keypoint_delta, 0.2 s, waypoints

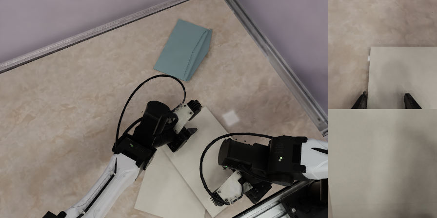R 206 738 86, -12 99 -7, -61 -2 80, 79. L 82 751 242, 69 60 41, 56 -8 -82, 44. Camera 766, 1 93 36, 100 -1 0

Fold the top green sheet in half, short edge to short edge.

R487458515476509526485486520 L503506491500508488495513494
